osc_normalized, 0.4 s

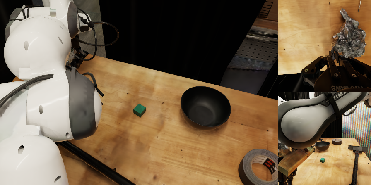R 636 360 69, 0 0 -100, 7 100 0, 13. Camera 62 -139 834, 56 23 -79, 38 -92 0

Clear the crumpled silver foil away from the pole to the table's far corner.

[0.000, 0.000, 0.000, 0.000, 0.000, 0.000, 0.26]
